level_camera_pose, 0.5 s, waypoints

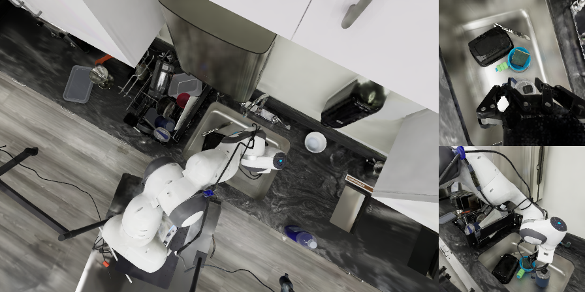R 176 1160 170, -19 95 26, 72 -4 69, 67. Camera 1346, 0 99 16, 100 0 0
R544790293481595526572496569067

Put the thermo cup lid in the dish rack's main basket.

R549787283493600508558498581044
